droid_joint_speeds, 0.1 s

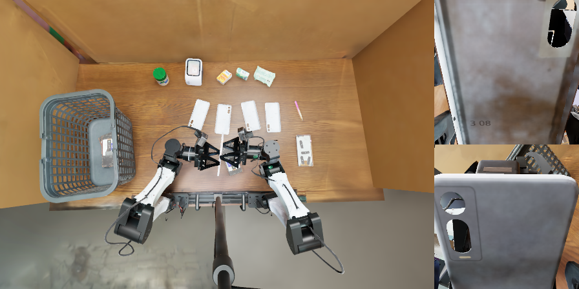R joints 15 70 27 35 -71 46, 228 -22 259, 7 100 -3, 60 -6 -80, 94. L joints -19 78 27 43 78 -47, 203 4 239, -13 -99 -2, -60 6 80, 81. Camera 141 1 1019, 15 0 -99, 0 -100 0

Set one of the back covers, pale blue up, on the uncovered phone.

[0.00, -0.04, 0.05, -0.19, 0.00, -0.11, 0.06, 0.00, 0.00, 0.00, 0.00, 0.00, 0.00, 0.20]
